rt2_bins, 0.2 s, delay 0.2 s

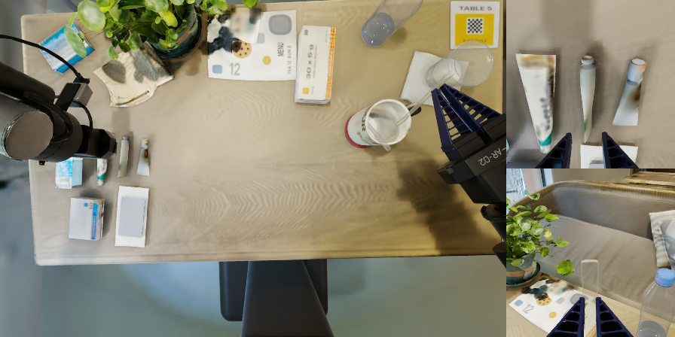R 411 -223 314, 86 49 -14, 50 -87 0, 11. L 353 361 83, -8 0 -100, -9 -100 1, 25. Camera 333 25 699, -5 2 -100, -3 -100 -2

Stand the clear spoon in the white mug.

0 127 126 128 129 126 129 244 128 128 128 128 128 128 191
